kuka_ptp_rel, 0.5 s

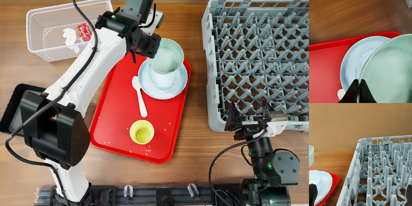R joints -2 0 0 -2 -5 5, 244 -239 193, 100 8 -5, 8 -99 -11, 94. L joints -22 116 103 -51 6 1, 449 38 171, 37 -27 -89, -44 -89 9, 4. Camera 61 27 789, 31 0 -95, -1 -100 0

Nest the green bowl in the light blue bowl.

R: GRIP(94.6)
L: PTP_REL {A1 0.81, A2 -0.34, A3 -6.60, A4 7.25, A5 2.66, A6 -0.43}
L: GRIP(0.0)
